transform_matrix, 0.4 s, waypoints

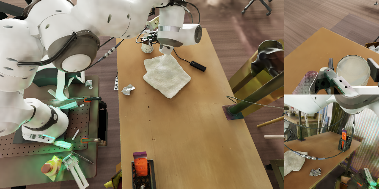R 506 438 190, -56 61 -56, 76 65 -5, 60. Camera 448 -244 825, 2 45 -89, 100 -6 -1
matrix: -0.336 0.757 -0.561 0.506 0.451 0.652 0.609 0.438 0.827 -0.048 -0.560 0.190; gripper: 0.060

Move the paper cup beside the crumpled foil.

matrix: -0.339 0.764 -0.549 0.510 0.425 0.645 0.635 0.445 0.839 -0.017 -0.543 0.175
